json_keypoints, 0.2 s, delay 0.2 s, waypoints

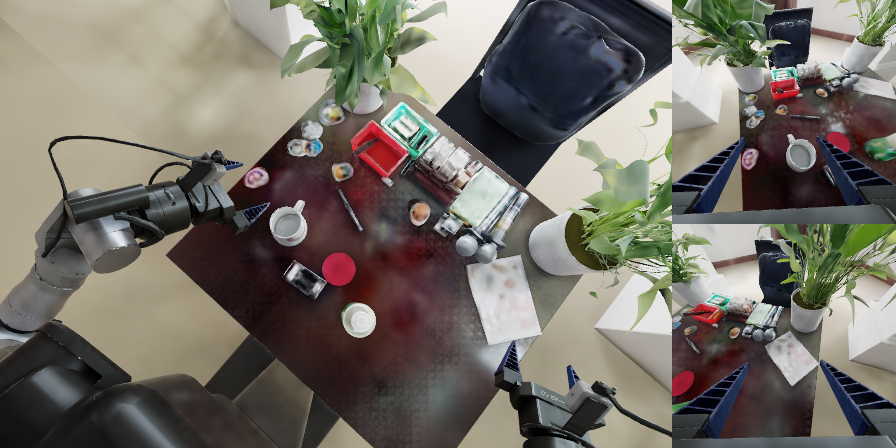R 445 -313 275, 79 24 -56, 29 -96 1, 103. L 346 322 268, 80 -21 -57, -27 -96 -2, 103. Camera 278 38 932, 17 14 -97, 65 -76 0
{"right": {"points": [349.7, -340.9, 343.2, 426.8, -253.6, 275.1, 462.5, -371.8, 275.8]}, "left": {"points": [250.7, 347.0, 336.2, 329.7, 262.4, 266.9, 362.6, 381.4, 269.1]}}

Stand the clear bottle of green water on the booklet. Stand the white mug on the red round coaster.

{"right": {"points": [340.6, -321.4, 335.0, 410.8, -227.6, 268.1, 456.2, -342.4, 268.6]}, "left": {"points": [246.7, 342.1, 322.0, 325.8, 257.5, 252.7, 358.6, 376.4, 254.9]}}
